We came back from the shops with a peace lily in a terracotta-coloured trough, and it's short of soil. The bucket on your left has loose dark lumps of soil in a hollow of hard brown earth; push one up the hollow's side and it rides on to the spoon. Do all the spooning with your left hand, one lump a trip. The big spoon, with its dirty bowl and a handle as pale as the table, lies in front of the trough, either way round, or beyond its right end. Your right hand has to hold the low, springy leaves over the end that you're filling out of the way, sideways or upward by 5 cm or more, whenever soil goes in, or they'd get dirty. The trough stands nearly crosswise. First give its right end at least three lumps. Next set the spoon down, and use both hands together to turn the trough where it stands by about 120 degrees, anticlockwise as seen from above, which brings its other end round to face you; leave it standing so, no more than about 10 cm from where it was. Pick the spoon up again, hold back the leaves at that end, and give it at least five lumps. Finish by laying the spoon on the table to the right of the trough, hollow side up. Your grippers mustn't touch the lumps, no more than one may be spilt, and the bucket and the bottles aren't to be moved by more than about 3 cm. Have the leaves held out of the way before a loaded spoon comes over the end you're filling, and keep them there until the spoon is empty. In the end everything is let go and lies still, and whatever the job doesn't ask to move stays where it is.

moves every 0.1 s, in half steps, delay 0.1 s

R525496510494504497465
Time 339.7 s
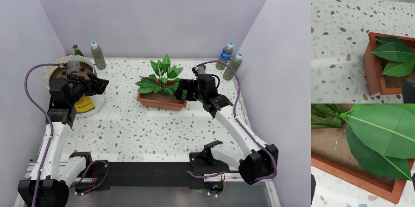C559 R538692381463555575593529524085 L441665377537517591587459473085

R549494521489508496465
R574488531485510493475
R579472538485508493500
R571464534487504494500
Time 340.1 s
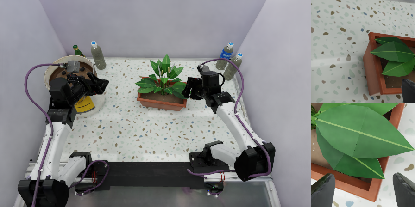C559 R547694384471562573595528514051 L441665377537517591587459473085

R567472536485502491500
R567484538481504491500
R568490544479504490500
R548490530485502491500
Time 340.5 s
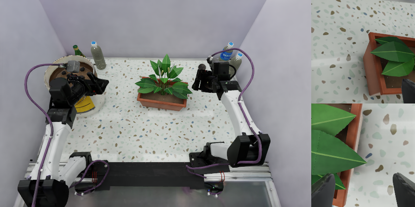C559 R560692391479570569597525504051 L441665377537517591587459473085

R540496539487504492500
R537500547488506490500
R547504567486512487500
R545504556490512488500
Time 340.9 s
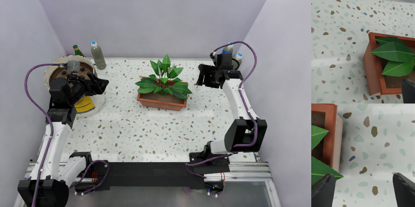C559 R566694398484577562598522498051 L441665377537517591587459473085

R539510555490512488500
R535512559490514486500
R535514579488516486500
R530514564490514488500
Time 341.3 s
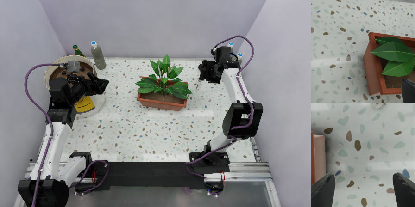C559 R571698407491582557598516491051 L441665377537517591587459473085

R528518560490516488500
R526518559488518488500
R528516576488522486500
R522514563492518488500
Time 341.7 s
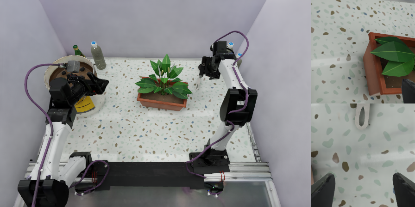C559 R575703417500586551598510484051 L441665377537517591587459473085

R522528550488518490500
R518530548485516491500
R515522555489514492500
R513538555487512494500
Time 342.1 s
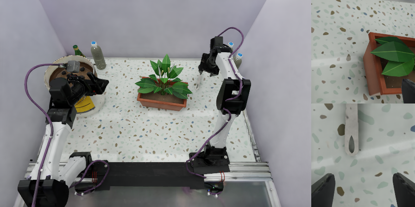C559 R579709426507589545597504476051 L441665377537517591587459473085

R509548540483510495500
R507528530487508496500
R504528525488506498500
R501524516488504500500
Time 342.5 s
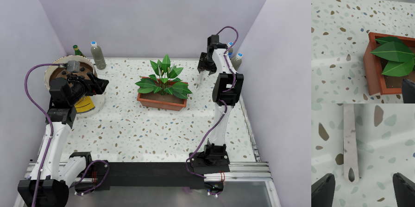C559 R580718434510592538596501472051 L441665377537517591587459473085

R501522520492504501500
R501522516492502501500
R501520508492502501500
R501512508492502501500
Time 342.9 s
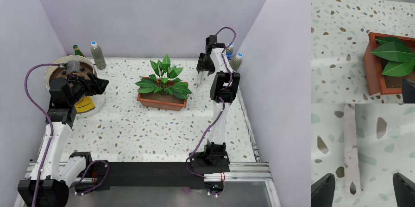C559 R580723437510593534596500472051 L441665377537517591587459473085

R500508510
R498506510
R499510504494502501500
R499508506494502501500
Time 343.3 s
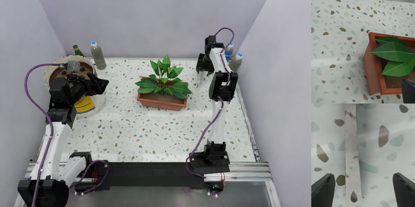C559 R581725439510594532596499472051 L441665377537517591587459473085

R499508508
R498504502
R499500496
R498492498
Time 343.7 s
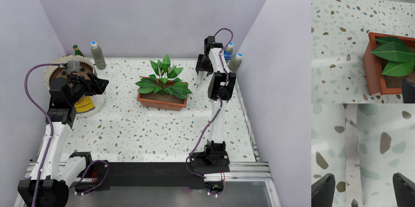C559 R581728440510595530596498472051 L441665377537517591587459473085

R498490502
R498490502
R498490502
R500494500
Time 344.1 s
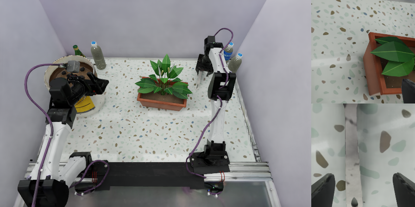C559 R581727440510595530596499471051 L441665377537517591587459473085

hold
hold
hold
hold
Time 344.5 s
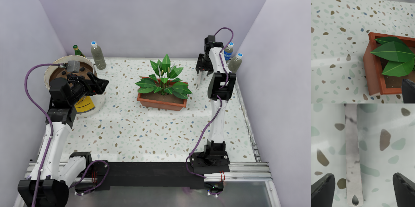C559 R581727439510595529596499471051 L441665377537517591587459473085

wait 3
R491514505
R487528506
R487530506
R487540504
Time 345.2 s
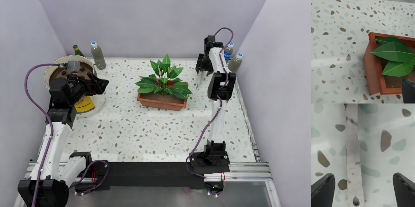C559 R580727440510595530595499470051 L441665377537517591587459473085

R490544500
R492544501
R496534501
R496528501
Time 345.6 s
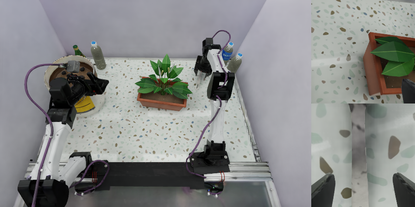C559 R579731440510595529596499470051 L441665377537517591587459473085

R496530501
R496534497
R496534497
R498528500
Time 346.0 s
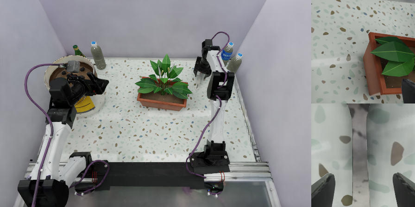C559 R579734440510595529595499470051 L441665377537517591587459473085

R498522500
R498516500
R498516498
R497516495
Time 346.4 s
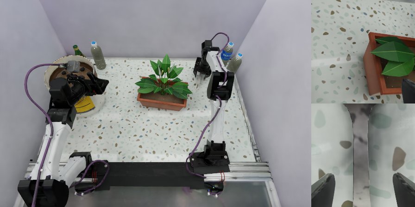C559 R579735441510595530595499470051 L441665377537517591587459473085

R499512496498500500460
R498504500500500500460
R500500502502500500461
R502500500500500500487
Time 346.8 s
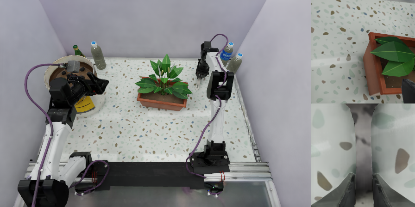C559 R578737440510595529596499471013 L441665377537517591587459473085

R502500500500500500488
R502500500500500500488
R502500500500500500488
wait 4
R501474496
R500448490
R505424470
R510402451
R516398430504502501490
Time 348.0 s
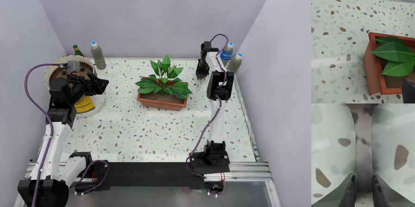C559 R578737438510596527596498471013 L441665377537517591587459473085

R521398414506502499490
R529406414510504500490
R533420426514504500490
R534436431516504501490
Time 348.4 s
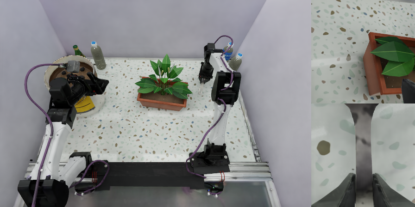C559 R580728423510597523595497469013 L441665377537517591587459473085

R531446428514502500490
R523452451514500500490
R514450454514500500490
R510452451516502501490
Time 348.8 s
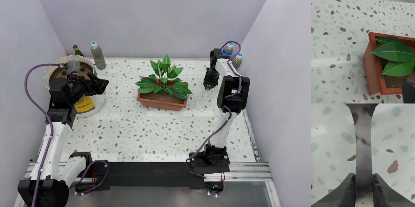C559 R584725410511597523594497466013 L441665377537517591587459473085

R508456428512504500490
R510456443512504500490
R505454448514510500490
R500462443512512500490
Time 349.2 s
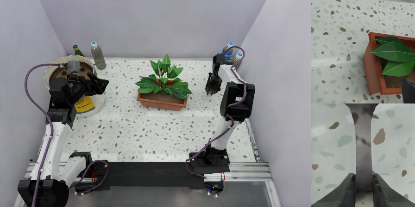C559 R585723399512596524593497464013 L441665377537517591587459473085

R495470424508516499490
R498470439508516499490
R494470442508518499490
R487474435508522499490
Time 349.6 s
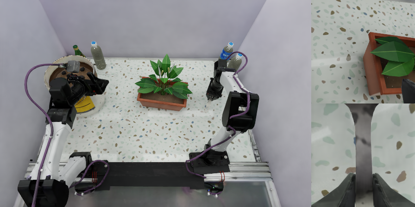C559 R584721388513596525591498459013 L441665377537517591587459473085

R480482417504524499490
R483480434504520499490
R478478437507522497490
R473486432504524499490
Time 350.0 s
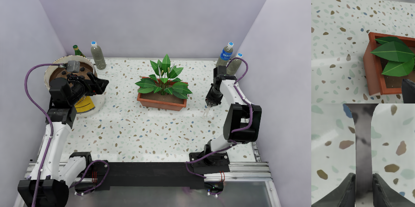C559 R581720378515595526587499451013 L441665377537517591587459473085

R466492413500528498490
R475488431500522498490
R471490434500526498490
R462496435498528498490
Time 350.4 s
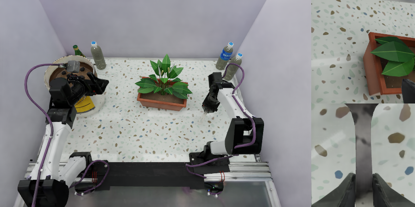C559 R576719368517595526583500444013 L441665377537517591587459473085

R458502428496528497490
R448500426496528497490
R447500432499532496490
R450502439499532496490
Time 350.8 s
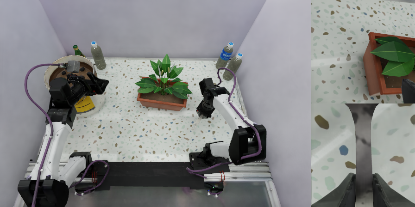C559 R567720360519595524578501437013 L441665377537517591587459473085

R447506440499534496490
R449506441499538496490
R456506446499536494490
R456512448497534493490
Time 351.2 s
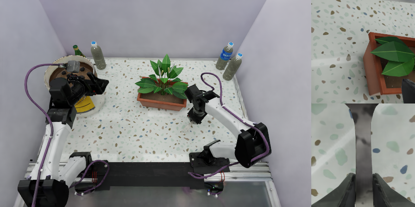C559 R555721352520595523572502431013 L441665377537517591587459473085

R462518451495536491490
R480514464496530489490
R491516472498524489490
R501516482499522492490
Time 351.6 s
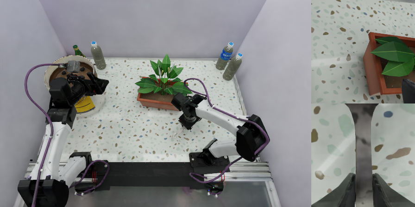C559 R545725346522596520565501424013 L441665377537517591587459473085

R507524483499516492490
R507530483499510492490
R510532490499508492490
R509526495501504492490
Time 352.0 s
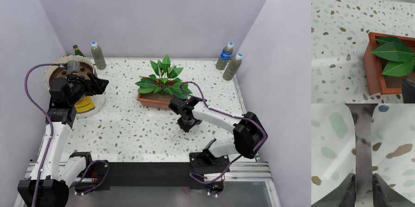C559 R544729344524595518559500419013 L441665377537517591587459473085

R511522498501504492490
R513512498501502492490
R513510498499502492490
R515510496499500492490
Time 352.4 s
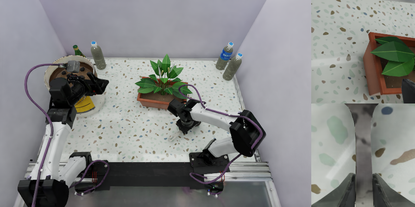C559 R544732344524595518558501418013 L441665377537517591587459473085

R517516495499500492490
R519516493499500492490
R517510495499500492490
R515504496499500492490
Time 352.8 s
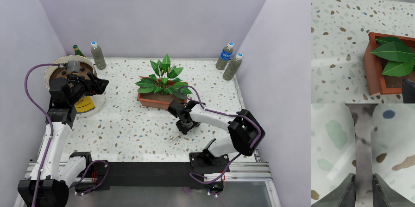C559 R544735344524595518558501418013 L441665377537517591587459473085

R515500496499500492490
R517498495498500489490
R519498493498500489533
R519498493498500489533
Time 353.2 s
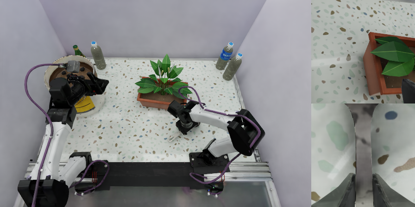C559 R543736344524595519558502418014 L441665377537517591587459473085

R515496494497500491530
R513498494497500493500
R509498493
R505498497
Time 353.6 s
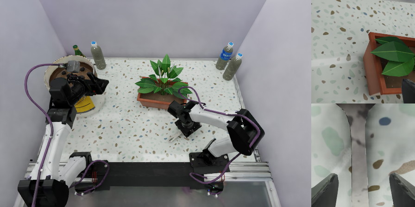C559 R545735344527595518558500418045 L441665377537517591587459473085

hold
hold
R496498501
R495498503
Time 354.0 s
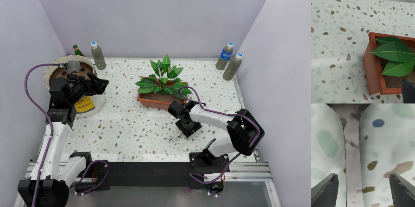C559 R546735343528594518558498418045 L441665377537517591587459473085

R495498503
R495498503
R495498503
R495498503
R495498503
R495498503
R496498501
R496498501
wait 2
R498474500 L523510494502504502460
R500446500 L549520486503508505460
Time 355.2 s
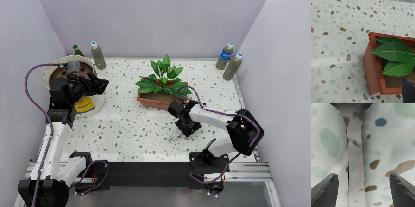C559 R546735343528594518558499418045 L441665377537517591587459473080

R500424502500498502500 L572530480505512507470
R506412499499496504500 L579526479509510510500
R514416492496494501500 L567516487515506509500
R517434493493488505500 L562512492517504509500
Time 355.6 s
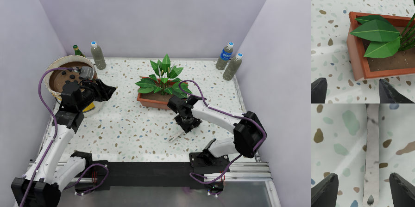C559 R543724346524595521558504419045 L454672373546521586584460464045

R518450499490482509500 L560512494517502509500
R515462505489476514500 L564512495519502509500
R510472504492476513500 L544502501517498507500
R501478508495472517500 L546508504515500507500
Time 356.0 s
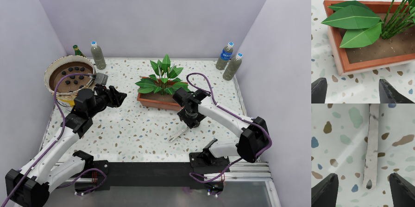C559 R545716348519596521562505421045 L466677368552520583583465456045

R496484511495468519500 L548510504515500507500
R497486520496468524500 L563514499517502507500
R493488519501472520500 L553510497515502507500
R487484526506470523500 L551508501515502505500
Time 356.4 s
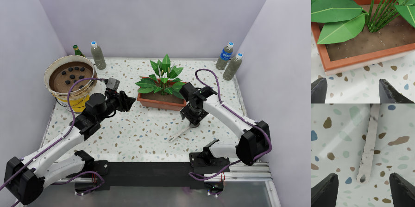C559 R547714350511598517569505427045 L477682366556520580582470451045

R489482531510466524500 L552504503515502505500
R493480539512466526500 L565510499515504505500
R492482533510470522500 L556508495513504504500
R492480535515468521500 L553508497514502502500
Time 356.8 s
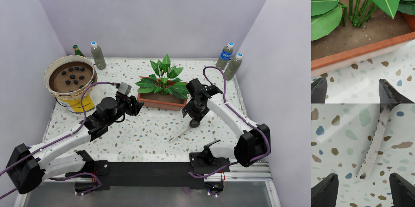C559 R548713353501598518575511435045 L487686363560521577580475445045

R494476537519466521500 L555504499516502503500
R500474547523464522500 L570510496516504503500
R497476540521470518500 L558508496514504502500
R499474542526468517500 L557502498514504500500
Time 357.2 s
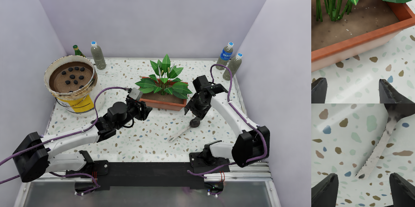C559 R550712357492597521581518444045 L497692360563522574578479440045

R501472543530468515500 L561494500516504499500
R510468550534468516500 L576500497516506501500
R505470543530474513500 L565492497514506498500
R505472543531470511500 L569480502517506497500
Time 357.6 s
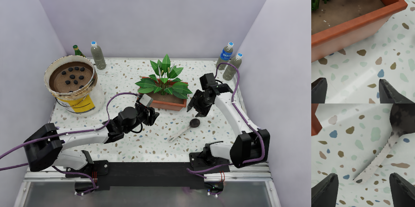C559 R553710361485595527585526455045 L506699357566525571575485436045

R504472545533470512500 L574466505520506491500
R511468553536468512500 L589470503519506493500
R506470546534474512500 L573474500515506492500
R506466546535472510500 L573478498515506494500
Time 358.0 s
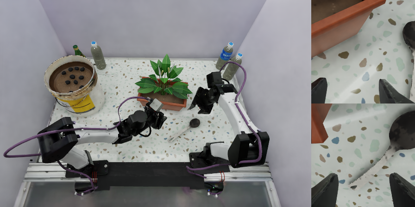C559 R556709365479592533588532465045 L516703354569525568571489431045

R508464546537470508500 L575476501515506494500
R514462549541468507500 L591482499515508494500
R509464544537472506500 L575482499513506494500
R510460546540472503500 L574488494513508496500
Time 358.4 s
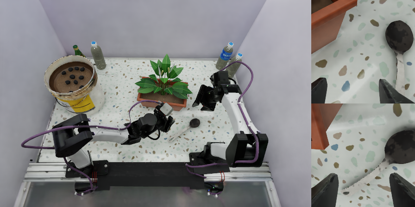C559 R559707369474588540590537476045 L526707352572525564567493427045

R514458547540470501500 L576486497515508496500
R522454550545470500500 L592488495515510496500
R517458545540474501500 L573486498513506494500
R521456544543472495500 L568500495511506496500
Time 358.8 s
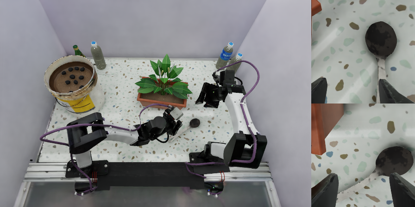C559 R563704372471584546592538488045 L536711350575526560563497422045

R527450545548470492500 L563510499511506494500
R527450543548474492500 L560504502511504494500
R535444546553472487500 L552520503511504494500
R539440547558468483500 L542526501510504491500
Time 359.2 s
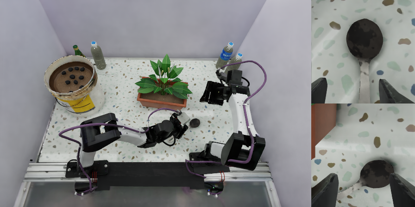C559 R569702375470579554593535500045 L543718348577528557560500420045

R548438551563466478500 L537528506510502488500
R554434552565466477500 L531532507508500487500
R533444544554470481500 L527506507508500487500
R527446541550470482500 L525478508509500485500
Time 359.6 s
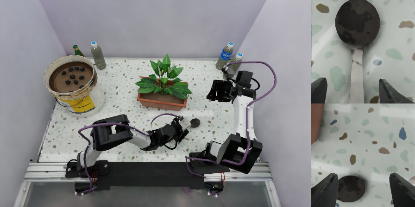C559 R577697380471570565595526515045 L546730347577529557559502419045

R522450538545470483500 L523460508509500485500
R526450537545474483500 L521458508509500485500
R521454534541478487500 L519464507506500489500
R515456533539478488500 L517468507506500489500
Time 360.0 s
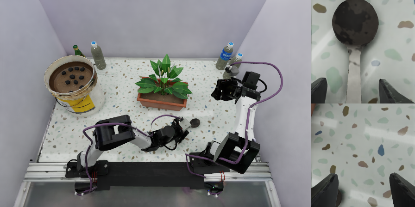C559 R582694382470563572595517525045 L546730347578527557559502419045

R511460530534480490500 L515472507506500491500
R511462528532482489500 L513478506505500493500
R512464526530482491500 L508488503
R512466526530482491500 L502496500
